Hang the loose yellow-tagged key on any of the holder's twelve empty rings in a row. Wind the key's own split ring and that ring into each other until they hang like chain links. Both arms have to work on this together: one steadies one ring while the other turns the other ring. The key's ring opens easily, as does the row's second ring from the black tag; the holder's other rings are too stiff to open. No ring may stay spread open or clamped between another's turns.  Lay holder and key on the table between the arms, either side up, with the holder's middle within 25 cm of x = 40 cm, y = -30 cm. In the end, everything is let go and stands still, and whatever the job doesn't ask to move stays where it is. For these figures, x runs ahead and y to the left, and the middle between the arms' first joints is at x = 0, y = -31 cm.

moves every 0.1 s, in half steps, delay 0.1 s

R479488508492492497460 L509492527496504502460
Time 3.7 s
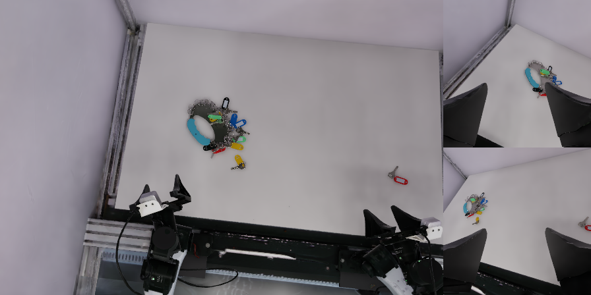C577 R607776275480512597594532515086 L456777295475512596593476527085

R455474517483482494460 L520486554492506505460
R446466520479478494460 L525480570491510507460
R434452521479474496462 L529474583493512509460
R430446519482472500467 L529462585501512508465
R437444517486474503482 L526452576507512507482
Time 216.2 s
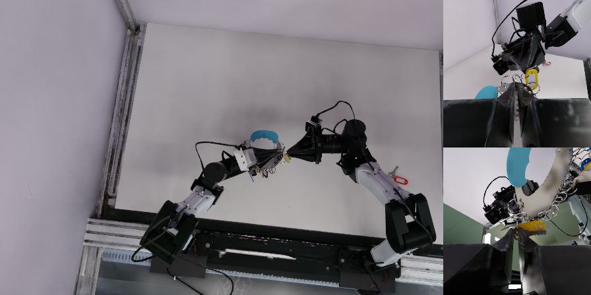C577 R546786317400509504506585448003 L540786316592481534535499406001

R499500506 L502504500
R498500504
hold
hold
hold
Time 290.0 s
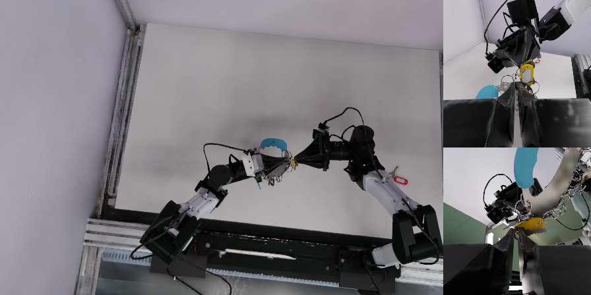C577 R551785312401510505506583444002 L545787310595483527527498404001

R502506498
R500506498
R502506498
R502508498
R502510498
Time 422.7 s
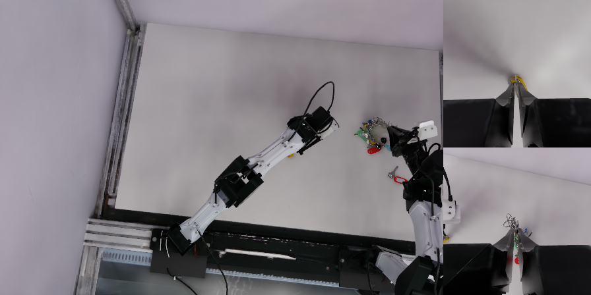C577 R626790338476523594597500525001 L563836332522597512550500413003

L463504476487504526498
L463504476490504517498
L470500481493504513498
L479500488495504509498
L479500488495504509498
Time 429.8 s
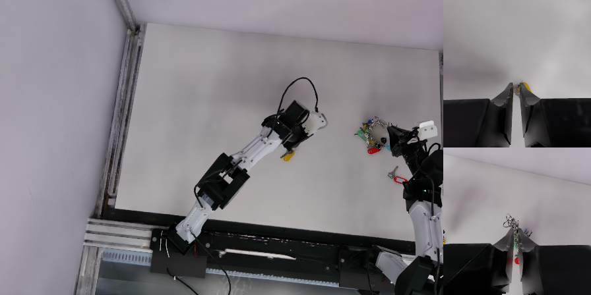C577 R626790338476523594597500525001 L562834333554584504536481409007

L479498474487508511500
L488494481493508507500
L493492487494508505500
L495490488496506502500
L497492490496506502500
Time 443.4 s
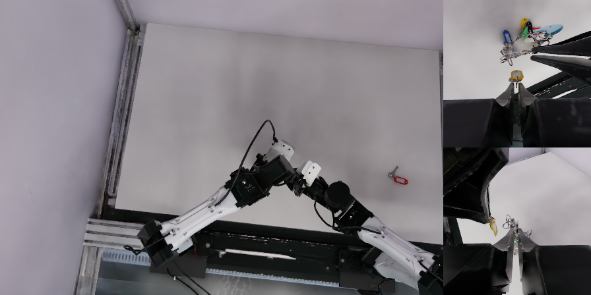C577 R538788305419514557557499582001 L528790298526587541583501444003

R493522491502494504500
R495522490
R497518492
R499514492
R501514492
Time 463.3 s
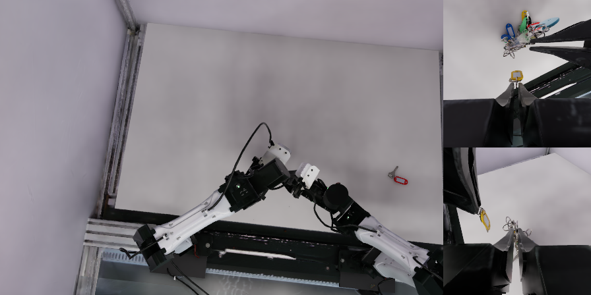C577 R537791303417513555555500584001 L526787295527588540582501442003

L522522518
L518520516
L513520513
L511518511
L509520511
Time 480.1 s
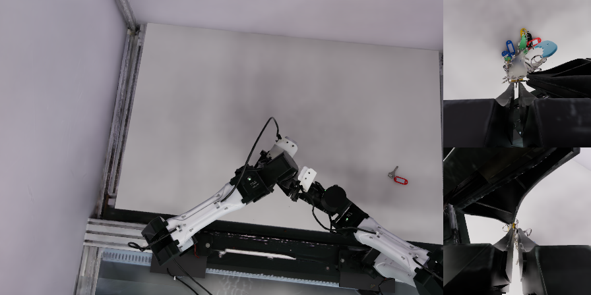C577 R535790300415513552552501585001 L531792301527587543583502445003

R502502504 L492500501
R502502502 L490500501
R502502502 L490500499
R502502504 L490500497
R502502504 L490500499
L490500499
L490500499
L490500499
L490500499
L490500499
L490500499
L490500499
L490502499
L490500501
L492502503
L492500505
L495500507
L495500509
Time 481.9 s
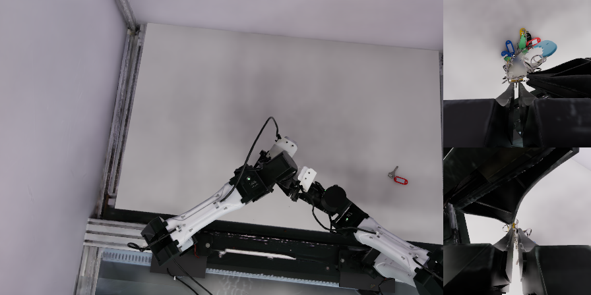C577 R535790300415513551552501585001 L531792301527587542583501444003

L497500508
L497500510
L497500510
L497500510
L497500510
L497500510
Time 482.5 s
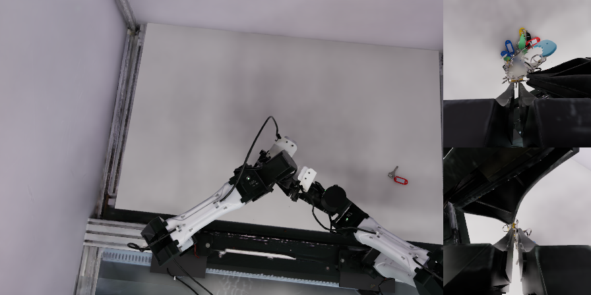C577 R535790300415513551552501585001 L531792301528587541583500444003

L497500508
L497500508
L499500508
L499500506
L499500506
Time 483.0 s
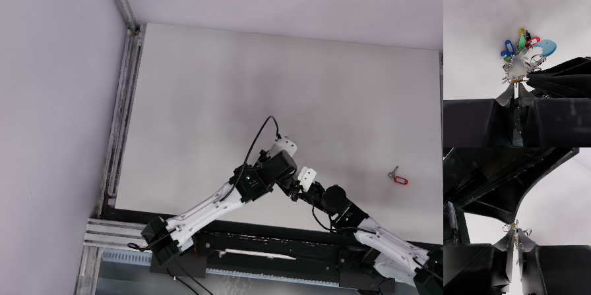C577 R535791300415513552552501585001 L531792301528587541582500443003

L499498506
L499496506
L498496504
L498496504
L498496504
L498496504
L498496504
L498496502
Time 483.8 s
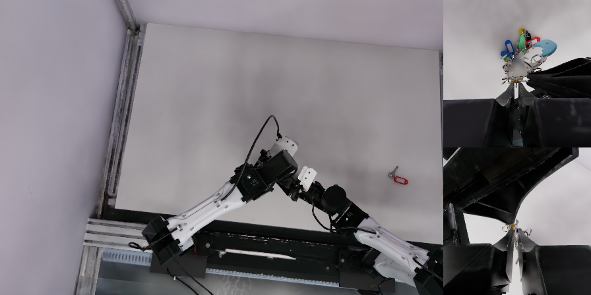C577 R535790301416513552553500585001 L531792301528587541582501443003

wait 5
L500500500
L498500502
hold
L498500504
L498498504
L499498506
L501500506
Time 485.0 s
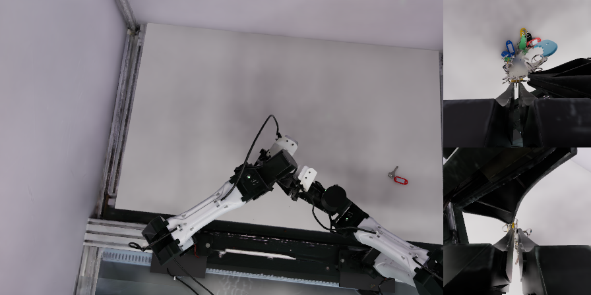C577 R537790303418513556557500582001 L529793300524589539582503443003

R488502481500490500500 L514492515505500491498
R479502468498482500500 L524490522509500487498
R479502470498482502500 L527488523509500487498
R481502472498484502500 L529488523510500485498
R483500476498486502500 L529488523510500485498
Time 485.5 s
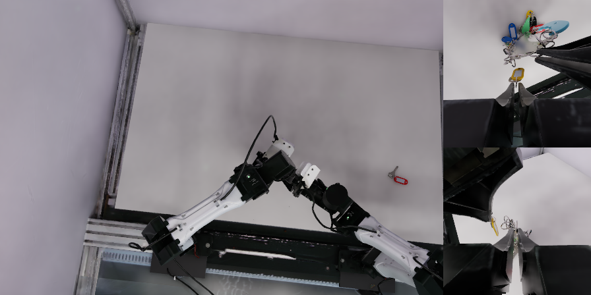C577 R537790304419513558558499581001 L527794299521590537582504443003

R488502481498490500500 L528488521511500487498
R495502490 L524490518509500489498
L520492514505500491498
L513494509503500494498
L507498505
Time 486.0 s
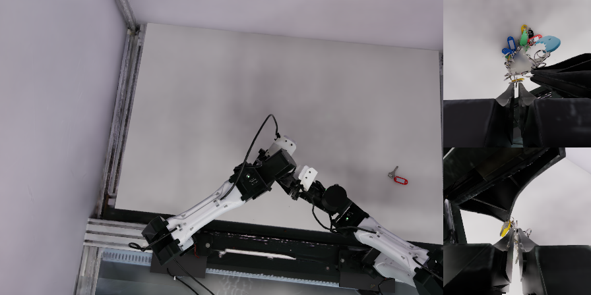C577 R535790302416513553553499585001 L530792302526588540582502443003

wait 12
L498502496
L495502494
L493502493
L493502491
L491502489
L491502489
L493502487
L495502486
L497502486
L497502486
L497502486
L498502484
L500502484
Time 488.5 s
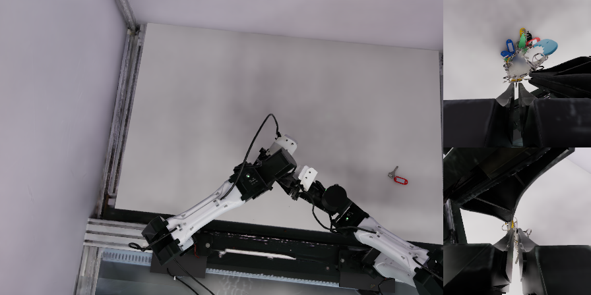C577 R535790301416513553553499585001 L531792302528587541582501443003

L500502484
L499502488
L497502490
L495502492
L495502492
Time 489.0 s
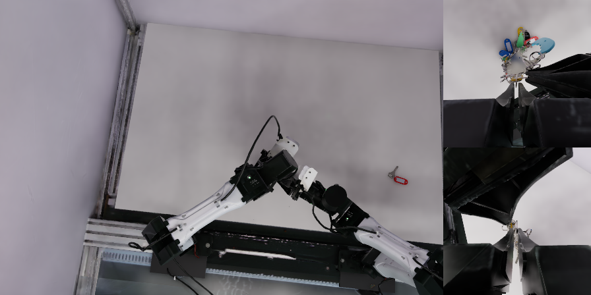C577 R535790301416513553553499585001 L531792301528587540581501442003

L495502492
L495502492
L493502495
L494500497
L496496500
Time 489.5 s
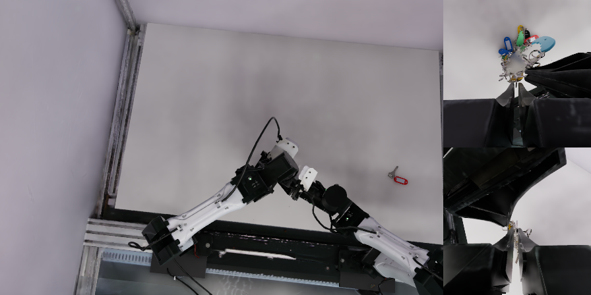C577 R535790301416513553553499585001 L531793300527587541582501443003

L498496500
hold
hold
hold
hold
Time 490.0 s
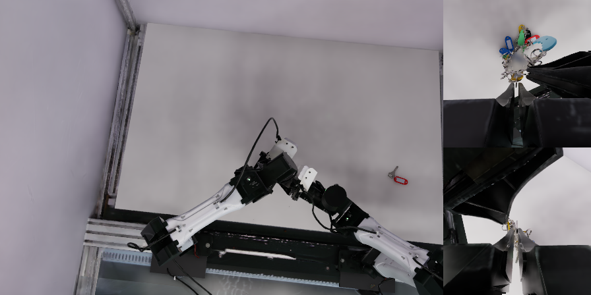C577 R535791301416513553553499585001 L531792300527587541583501444003

R498496500
R498498498
R496498496
R496498496500498502500
R495498494
R493498495
R493498493
R493498493
R493498493
R493498495
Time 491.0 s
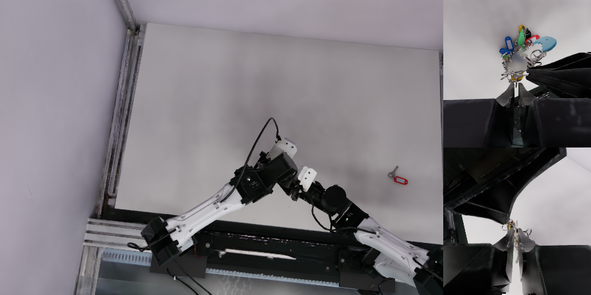C577 R535791301416513553553499585001 L531792300527587541583501444003

R495498494
R495498494
R496498496
R498496498
hold
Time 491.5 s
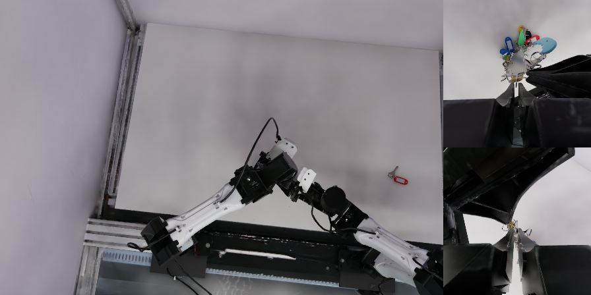C577 R535791300416513552553499585001 L531792300527587541583501444003

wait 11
L502500500500498500498
hold
L502500500500496498498
hold
hold
hold
hold
hold
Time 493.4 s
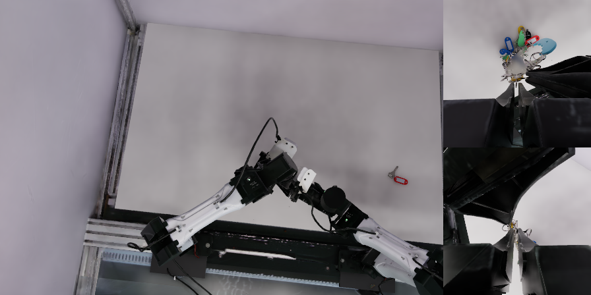C577 R535791300416513552553500585001 L531792300527587541583501444003

hold
hold
hold
hold
L500500502
L498500504
L498500504502502502498
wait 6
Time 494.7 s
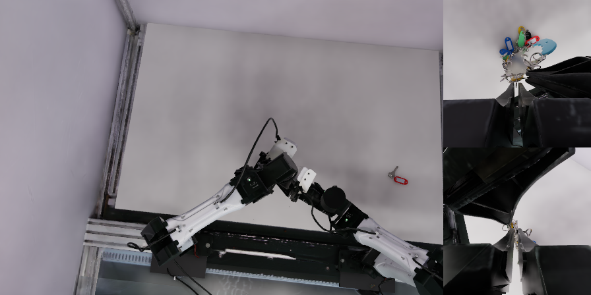C577 R535791300416513552553500585001 L531792300526587541584501445003

hold
hold
R498498498
R498498498500498500500
hold
R496498496
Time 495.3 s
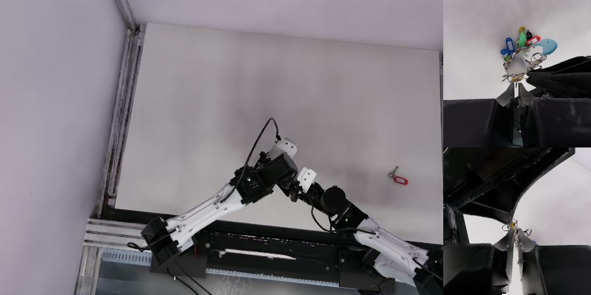C577 R535791300416513552553500585001 L531792300526587542583502444003

R496498496
R496498496
R495498494
R495498494
R495498494
R495498494
R495498494
R496498496
R496498496
R496498496
R496498496
R496498496
R496498496
R498498496
R498498496
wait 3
R500498500
hold
R500500502
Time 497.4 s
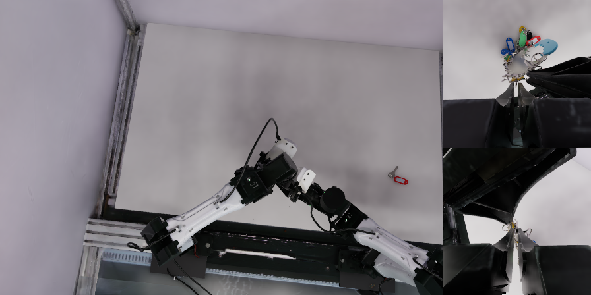C577 R534791300416513552553500585001 L530792300526587542583502444003

R502498502
R502498504
R502498504
R502498504
R502498504
R502498504
R502498504
R502500504
R502500504
R502500504
hold
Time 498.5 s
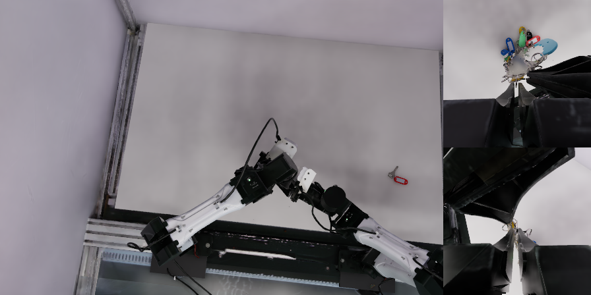C577 R534791300415513551552500586001 L530792300526587542583502444003

hold
hold
L502500500
hold
L502500500
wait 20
L500500498
hold
L500500498498498500498
hold
hold
hold
hold
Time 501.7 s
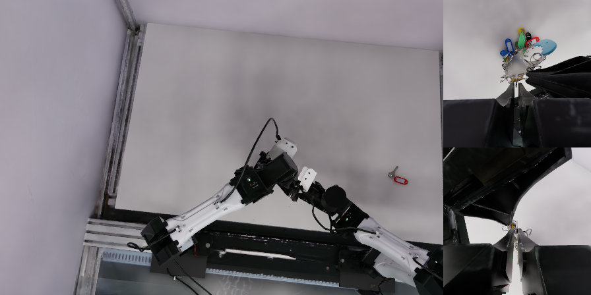C577 R535790301415513552552500585001 L531792300526587542583501445002

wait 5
R500502498
R498502498
R498502496
R498502496
R497502494
R495502492
R495502492
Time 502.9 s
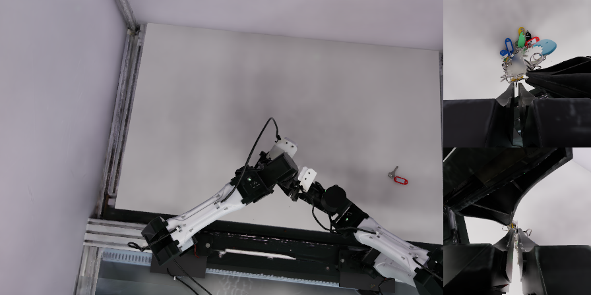C577 R535790300415513552552500585001 L531792300526587542584501445002

R495502494
R497502494
R497502494
R497502494
R498502496
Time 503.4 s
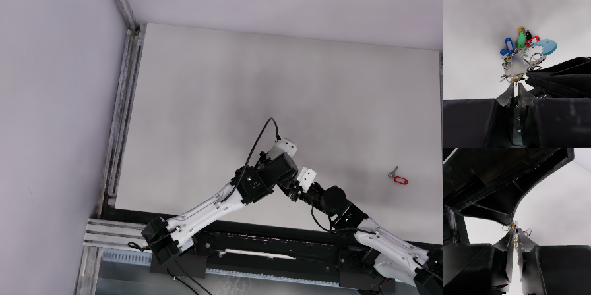C577 R534790300416513552553500585001 L531792300526587541584501445002

R500502496
R500502496
R500502496
R500502496
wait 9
R498502496
R498500496500498500500
R498500496
R498500496 L502498504
R497500494 L502498504
R497500494 L502498504
R497500494 L502498504
R497500494 L502498504
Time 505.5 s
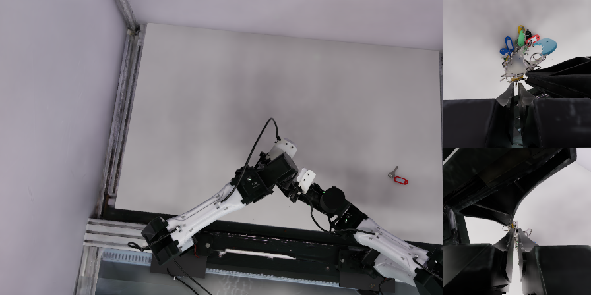C577 R534791300416513552553500585001 L531793299526588541583501445002

R498500496 L502498504
R498500496 L502498504
R498500496 L502498504
R498500496 L502498504
R498500496 L502498504
R498500496 L502498504
R498500496 L500498504
R498500496
R498500496
R498500496
R498500496
hold
hold
hold
L500498504502502500498
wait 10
L500498502502504500498
L500498504
L500498504502504502498
L500498504
L500498504
L500498504
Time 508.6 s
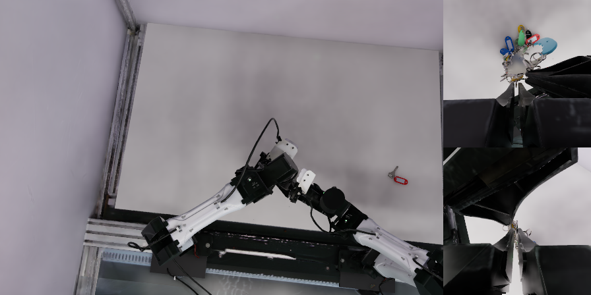C577 R534791300416513552553499585001 L530793299526588540582502443002

L500498504
L500498504
L500498504
L500498504
hold
L500498504
hold
L500498504
L500498504
L500498504
L500498504
L500498504
L500498504
L500498504
L499498506
L501498506
L500498504
L500498504
L500498504
L501498506
L500498504
L501498506
L500498504
L500498504
L500498504
L499498506502500500498
L499498506504502500498
L499498506504504502498
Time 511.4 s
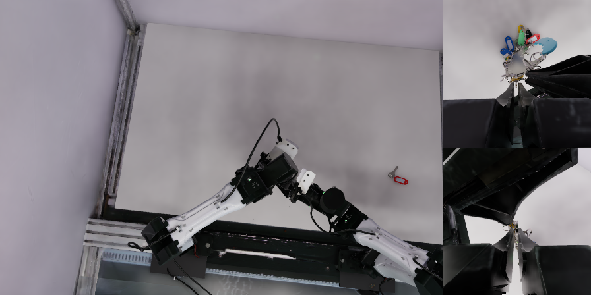C577 R534791300416513552553499585001 L530793299526588540581502442002

L499498506
L499498506
L499498506
L499498506
L499500506
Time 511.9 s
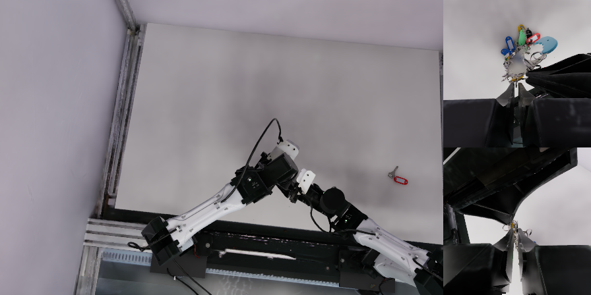C577 R534791300416513552553499585001 L530793299526588540580503440002

L499498506
L499498506
L499498506
L499500506
L498498504
L498498504
L499500506
R500502498 L499498506
L498498504
R500502498498498500500 L498500504
R500504498 L498500504
R500504498 L498500504
R500504498 L498498504
R500504498 L498500504
R500504498 L498500504
R500504498 L498500504
R500504498 L498500504
R500504498 L498498504
R500504498 L498500504
R500504498 L498500504
R500504498 L498500504
R500504498 L498500504
R500506498 L498498504
R500506498498498498500 L498500504
R500506498 L498500504
R500506498 L498500504
R500508498 L498500504
R500508498 L498500504
R500508498 L498500504
R500508498 L498500504
R500508498 L498498504
R500508498 L498500504
R500508498 L498500504
R500508498 L498498504
R500508498 L498498504
R500508498 L498500504
R500508498 L498500504
R500508498 L498500504
R500508498 L498500504
R500510498496498496500 L498500504
R502510498 L498500504
R502510498496498496500 L498500504
R502512498496498496500 L498500504
R502512498496498496500 L498500504
R502512498496498496500 L498500504
R502512498496498496500 L498500504
R502512498496498496500 L498498504
R502512498496498496500 L498500504
R502512498496498496500 L498500504
R502512498496498496500 L498500504
R502512498496498496500 L498500504
R502512498496498496500 L498500504
R502512498496498496500 L498500504
R502512498496498496500 L498500504
R502510498 L498500504502500500498
R500508498 L498500504
R500506498498498498500 L498500504504502502498
R500504498 L498498504504504502498
R500504498 L498500504
R505504508 L495504494
R509504513498506498500 L497506486494502503498
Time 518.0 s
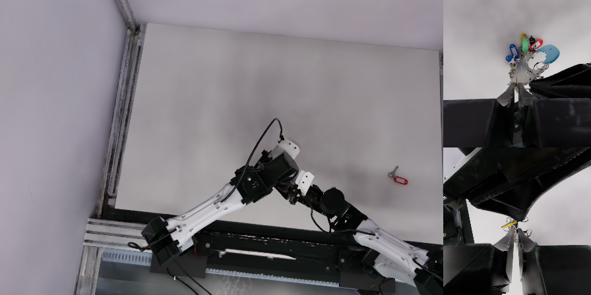C577 R532791297413513547547500588001 L531791303527585545580507440002

R512504519500510498500 L496508482492504503498
R519504532502518498500 L483516474487504509498
R520502534502520498500 L479516474487502511498
R517502530502518498500 L477516474489502511499
R517502528502516498500 L478514478489500511499
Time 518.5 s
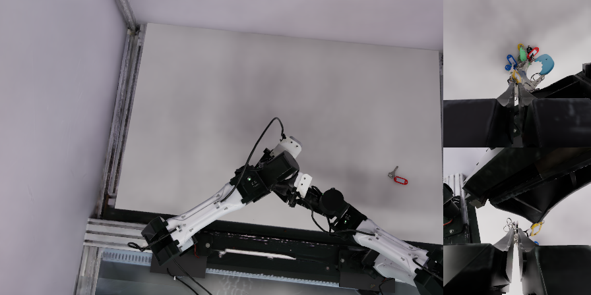C577 R532791295411513544545501589001 L533791303530585544579504439002

R515502525502514498500 L480512484493500509499
R512502519502510498500 L485508490495500507499
R507502513502508498500 L491504495
R505502506 L496502498
R502502502 L498502500
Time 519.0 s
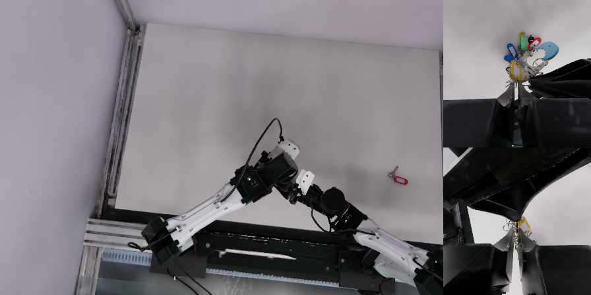C577 R533791298414513550550501586001 L530792301526587541579505439002

hold
hold
hold
hold
hold
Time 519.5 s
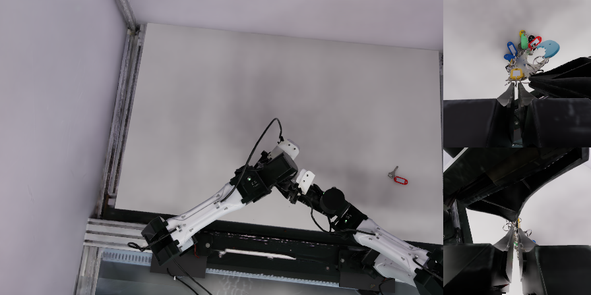C577 R534791299415513551551501586001 L530792300526587541579505439002

hold
hold
hold
hold
hold
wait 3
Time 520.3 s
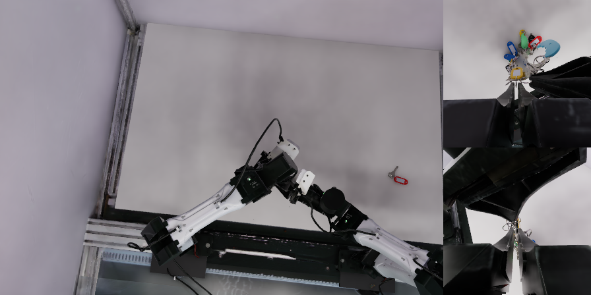C577 R534791298415513551551500586001 L530793300526587541579505439002

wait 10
L494496505
L489494507
L481492512498498500499
L474490519
L466492524
L460494522498500502499
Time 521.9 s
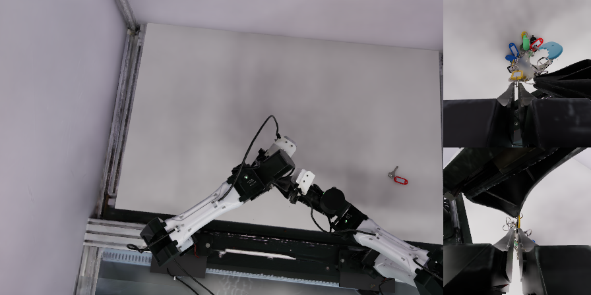C577 R534791298415513551551500586001 L528792303526587542581504441002

L454498523
L446506522496502502499
L440516522
L440520524496504502499
L442524526498504502499
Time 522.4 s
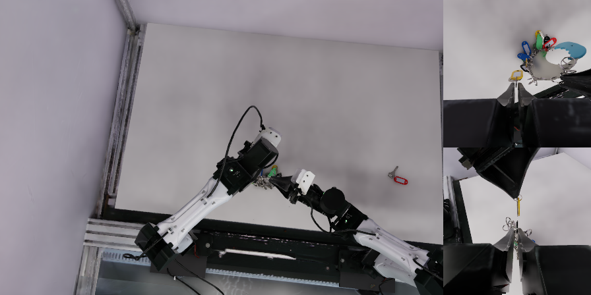C577 R534791298415513551551500586001 L517793308524588542583503445002

L445528528
L445534528500506500499
L445538528500506498499
L447542528500506498499
L450544525500506498499
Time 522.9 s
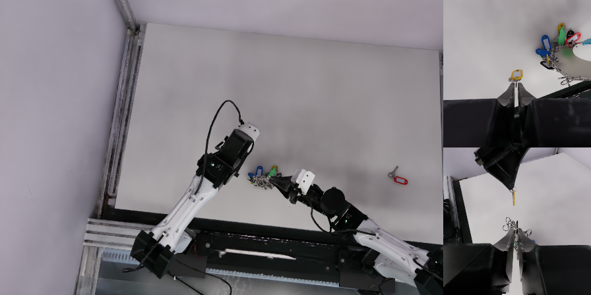C577 R534791298415513551551500586001 L505799312522589541585503448002

L458546522502508498499
L462548520502508496499
L467546515504508496499
L471544515504508496499
L479540512504508496499
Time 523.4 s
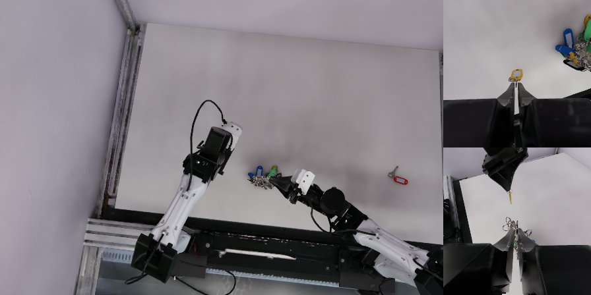C577 R534791298415513551551500586001 L494811314521590539587501450002

L485538512504506496499
L489534509504506498499
L493530507504506498499
L499522508504506498499
L501516510504506498499
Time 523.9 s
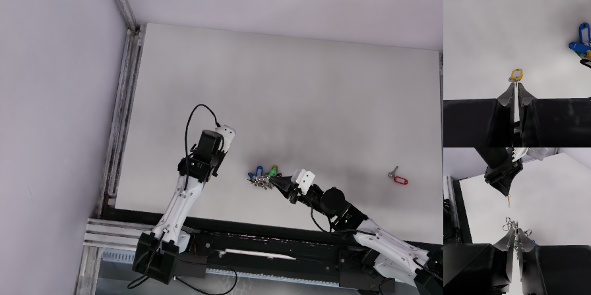C577 R534791298415513551551500586001 L491819314521590539587501450001

L505514512504506498499
L505518512502506498499
L505524512
L507530511
L508534515
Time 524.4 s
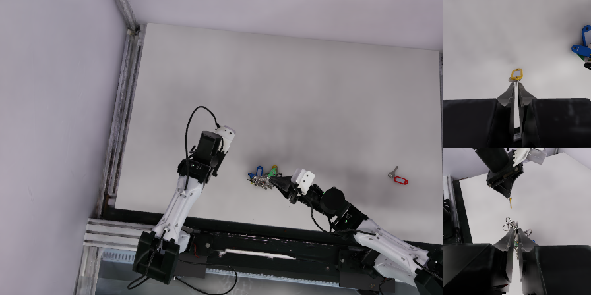C577 R534791298415513551551500586001 L491820316522588541586501449001

L510538515
L512536519
L512534521
L514534523
L517532524
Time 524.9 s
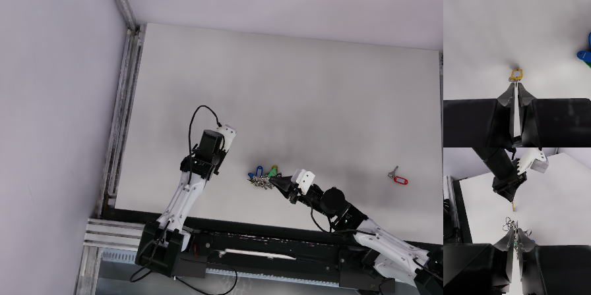C577 R534791298415513551551500586001 L492826318522588541586501449001

L516534520
L516532518
L511530507494504501499
L511522511
L514516515
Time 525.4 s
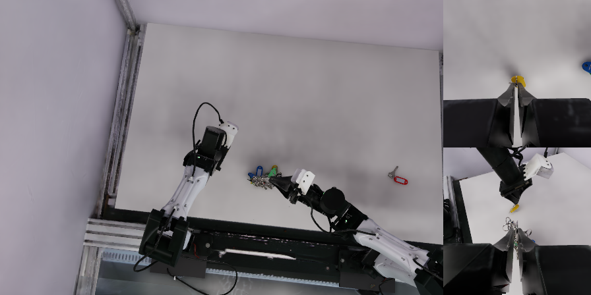C577 R534791298415513551551500586001 L493830322522588541586501449001

L516518514
L516518514
L516516516
L514508515
L513504513
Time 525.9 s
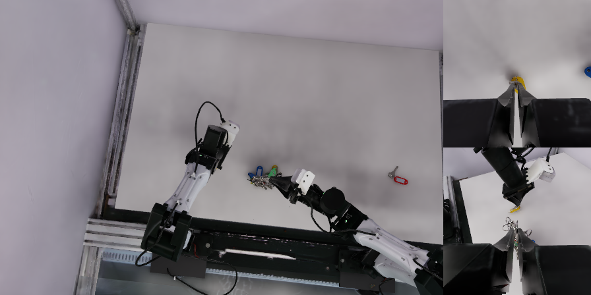C577 R534791298415513551551500586001 L495833323522589540586501449001

L511500513
L511498511
L509500511
L509500511
L509498511
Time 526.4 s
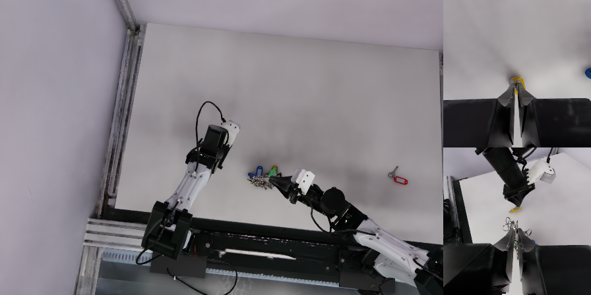C577 R534791298415513551551500586001 L495833324522589540586501449001

L509494509
L509492509
L504494504
hold
hold
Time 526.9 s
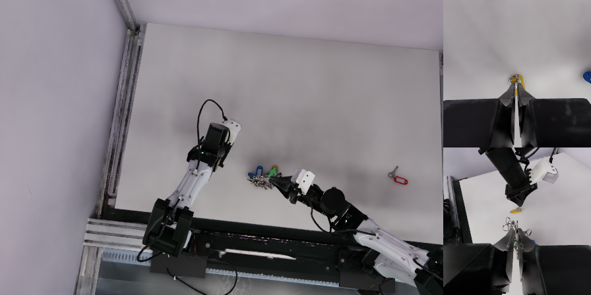C577 R534791298415513551551500586001 L496833325523589540585501448000

hold
hold
L500502500494498503514
L500504502490498505510
L500506502485496508509
L497512494479496512500
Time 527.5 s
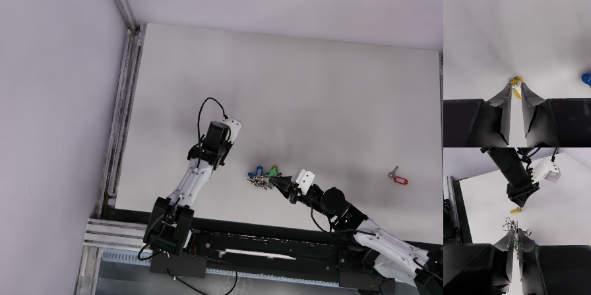C577 R534791298415513551551500586001 L497832327524589540585501448011

L493516487473494515500
L490516485470494517500
L486518483468492519500
L486518481468492519500
L483518476466492522500
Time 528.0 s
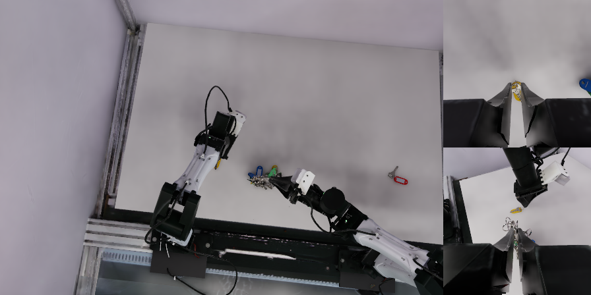C577 R534791298415513551551500586001 L498833329519594529586499448011

L483518474466492522500
L481516474466490522500
L481516472466490522500
L479514470466492522500
L479514468468492521500
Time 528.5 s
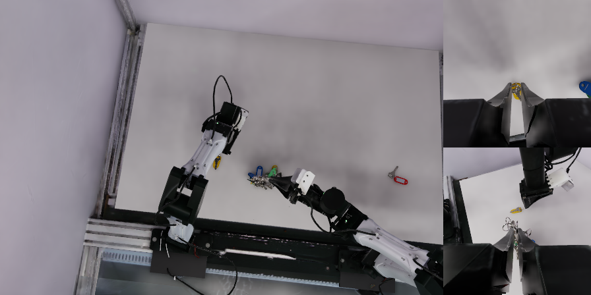C577 R534791298415513551551500586001 L499835330511598515587498451011

L481512468470494521500
L480510466472494521500
L481506468478494518500
L481504470483496514500
L479502470487496511500
